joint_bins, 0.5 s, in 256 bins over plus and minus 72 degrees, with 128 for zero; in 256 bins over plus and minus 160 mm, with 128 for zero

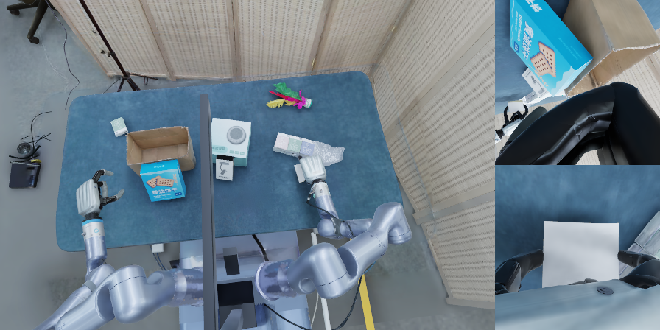R joints 21 -83 11 -98 -57 65 -47, 386 -295 59, 11 5 -99, 97 21 12, 70, tips 1 93 119, -8 152 133, -18 82 83, -34 84 72, -50 83 64. L joints 26 -76 -48 -117 -96 -50 186, 337 378 235, 55 -64 -53, 83 46 31, 56, tips 0 91 121, 17 140 142, 23 81 92, 35 84 69, 52 85 62. Camera 0 -44 1230, 35 -2 -94, -8 -100 -1

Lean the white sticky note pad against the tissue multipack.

140 127 120 141 111 121 122 62 128 128 128 128 128 128 128 128 128 128 128 128 128 128 128 128 128 128 128 128 128 128 152 128 128 128 128 128 128 128 128 128 128 128 128 128 128 128
